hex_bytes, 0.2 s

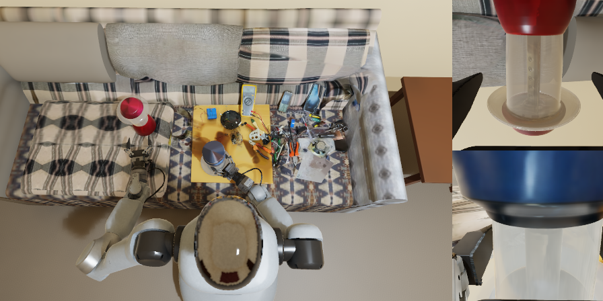R -81 1329 401, -76 -4 65, 65 0 76, 80. L -459 1271 494, -13 10 99, -99 0 -13, 97. Camera 1389, -1 95 31, 100 1 0

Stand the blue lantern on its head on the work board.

80A80480580080080000E800800800800800800000
